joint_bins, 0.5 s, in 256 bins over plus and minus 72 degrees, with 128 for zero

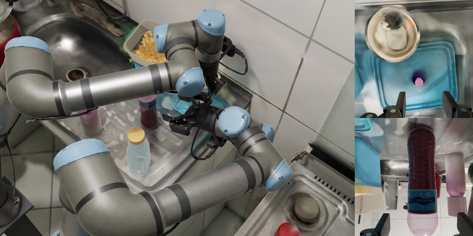R joints 71 -73 87 -45 -31 26, 531 -49 263, -16 94 -29, -99 -17 -1, 83. L joints 56 -54 52 -87 -90 -35, 681 -55 201, 0 0 -100, 0 -100 0, 49. Camera -10 -562 1355, 40 36 -84, 67 -74 0

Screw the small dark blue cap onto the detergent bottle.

128 128 128 128 128 128 242 128 128 131 125 128 128 141
